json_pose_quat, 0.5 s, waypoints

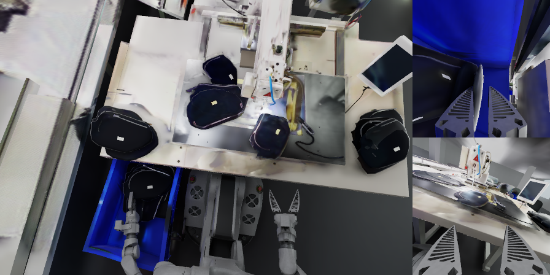R 373 -258 502, 94 1 -34, 13 -94 33, 119. L 232 585 192, 87 29 -39, 37 12 92, 37. Camera 289 110 1719, 24 5 -97, 15 -99 -1
{"right": {"position": [0.373, -0.258, 0.502], "rotation": [0.099, 0.806, 0.150, 0.564], "gripper": 0.119}, "left": {"position": [0.232, 0.585, 0.192], "rotation": [0.323, 0.491, 0.674, 0.448], "gripper": 0.037}}

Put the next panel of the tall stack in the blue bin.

{"left": {"position": [0.209, 0.578, 0.201], "rotation": [0.314, 0.495, 0.685, 0.434], "gripper": 0.085}}
